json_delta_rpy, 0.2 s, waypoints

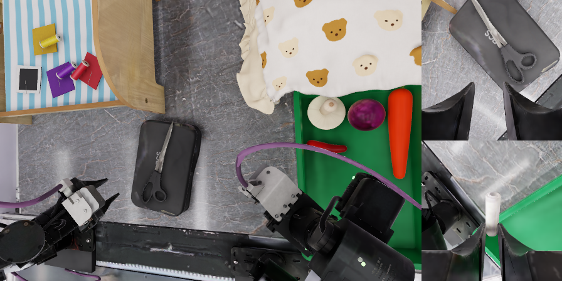R 147 -353 137, 4 45 -89, 76 -59 -27, 16. L 191 30 186, 49 -41 -77, -77 -62 -16, 36. Camera 301 -349 675, -1 29 -96, 1 -96 -29

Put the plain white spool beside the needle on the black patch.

{"right": {"position": {"x": 11.9, "y": 35.1, "z": 9.8}, "rotation": {"roll": 1.0, "pitch": -1.6, "yaw": -3.8}, "grip": 0.00}, "left": {"position": {"x": 6.1, "y": -8.4, "z": 4.8}, "rotation": {"roll": -0.7, "pitch": -4.1, "yaw": -8.0}, "grip": 0.42}}
